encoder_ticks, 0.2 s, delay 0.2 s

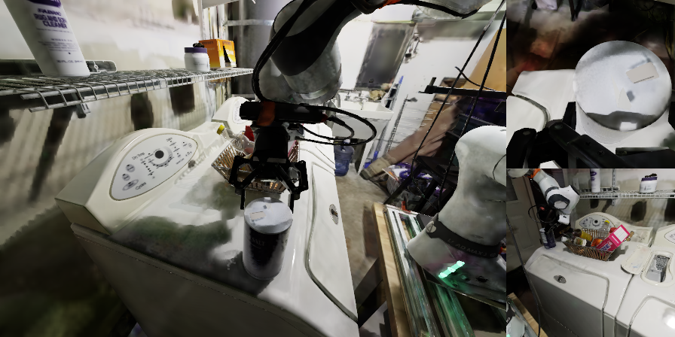R joints 20 4 -3 -124 48 114 59, 452 295 114, -25 64 -73, 93 38 0, 84. Camera 380 529 356, 35 -78 -52, -90 -43 5
2272,2090,2011,632,2594,3340,2718,84

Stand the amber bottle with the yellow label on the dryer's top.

2259,1991,2006,658,2405,3310,2739,84
